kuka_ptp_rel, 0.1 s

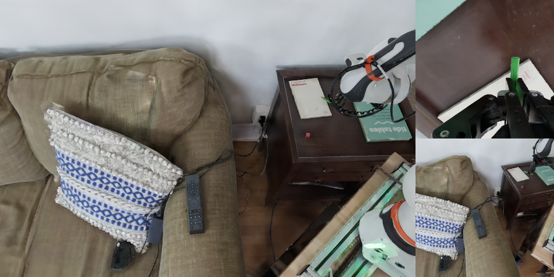R joints -58 34 15 -139 -4 180 -62, 386 -315 51, 18 0 -98, -32 95 -6, 7. Camera 209 473 965, 36 -31 -88, -65 -76 0

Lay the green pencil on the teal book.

PTP_REL {A1 -0.47, A2 -0.18, A3 0.23, A4 -0.32, A5 1.88, A6 -0.04, A7 2.07}
GRIP(0.0)
